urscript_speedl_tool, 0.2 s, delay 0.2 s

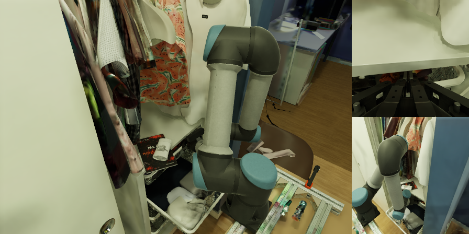R 52 902 909, -45 46 77, 81 -15 56, 1. Camera 846, 0 63 77, 100 0 0

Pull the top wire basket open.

speedl(in_tool([-0.020, -0.012, -0.043, 0.04, -0.35, -0.13]), a=5)
rq_move(254)
